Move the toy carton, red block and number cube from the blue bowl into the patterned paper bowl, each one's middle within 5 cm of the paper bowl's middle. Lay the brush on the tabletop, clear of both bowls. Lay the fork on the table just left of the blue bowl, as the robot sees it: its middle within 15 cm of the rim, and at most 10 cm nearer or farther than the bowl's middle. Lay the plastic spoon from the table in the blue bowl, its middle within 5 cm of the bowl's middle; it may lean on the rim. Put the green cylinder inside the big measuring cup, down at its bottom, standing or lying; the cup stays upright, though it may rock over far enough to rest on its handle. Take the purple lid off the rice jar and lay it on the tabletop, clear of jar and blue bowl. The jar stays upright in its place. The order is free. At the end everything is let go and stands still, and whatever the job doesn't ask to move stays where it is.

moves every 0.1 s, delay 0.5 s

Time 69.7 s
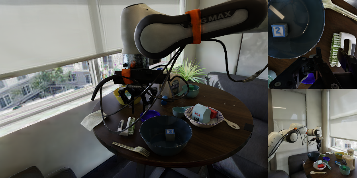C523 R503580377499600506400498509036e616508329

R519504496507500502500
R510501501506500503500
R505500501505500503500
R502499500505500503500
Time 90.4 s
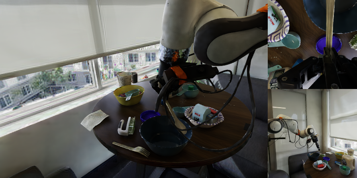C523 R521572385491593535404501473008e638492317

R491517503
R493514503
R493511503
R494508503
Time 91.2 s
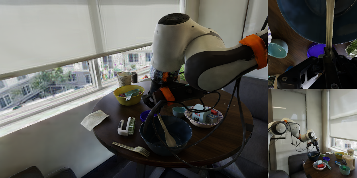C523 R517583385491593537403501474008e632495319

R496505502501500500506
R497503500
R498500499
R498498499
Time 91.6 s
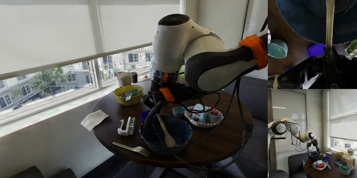C523 R516583385491592537403501474016e632495319

R499497500
R500497501
R500497502
R500498501
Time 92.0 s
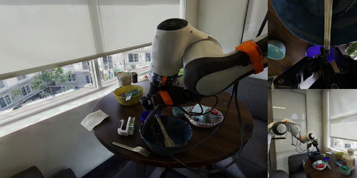C523 R515585386491592538403501474022e631496320

hold
hold
hold
hold
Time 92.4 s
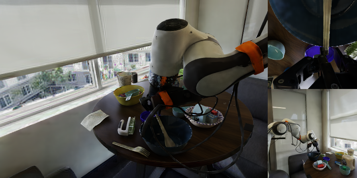C523 R515585386490592538403501474022e630496319

R502489495
R503477490498500499500
R506459481492500498525
R510444471485500496525
R512433464478499495540
R511428461474497494539
R509437466475497495540
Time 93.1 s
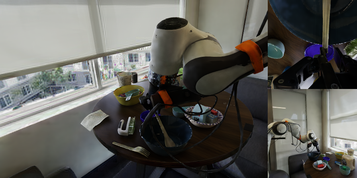C523 R515582386491592538403500475023e631495319

R505448471478496496536
R500470481484496497527
R495488489489497498518
R492501494493497499509
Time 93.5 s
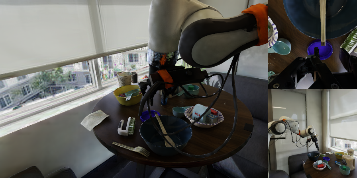C523 R518566378496597524403501477052e633494318

R493506496494497499500
R494505496495497500500
R496502496495497500500
R498500497496498501500
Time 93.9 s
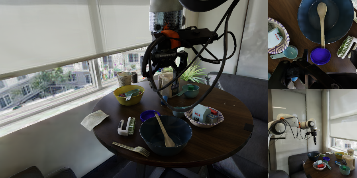C523 R521551372499599510403501477087e633495319

hold
hold
hold
hold
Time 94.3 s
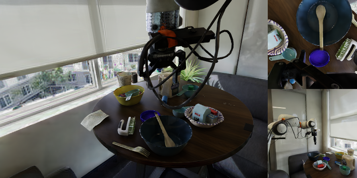C523 R519553371499600507403501475088e631496320

hold
hold
hold
hold
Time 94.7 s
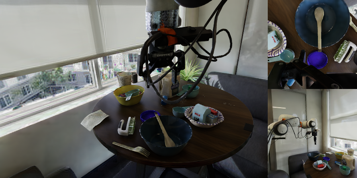C523 R519552371499600505403500474088e630496321

hold
hold
hold
hold
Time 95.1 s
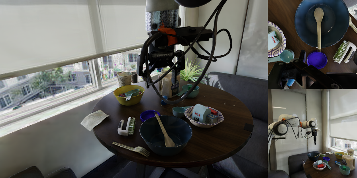C523 R519552370499600505403500474088e630496321

hold
hold
hold
hold
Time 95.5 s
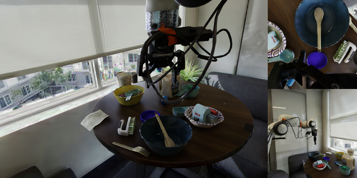C523 R519552370499600505403500474088e630496321

hold
hold
hold
hold
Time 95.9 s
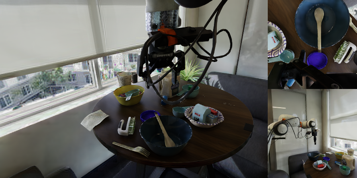C523 R519553370499600505403500474088e630496321

done
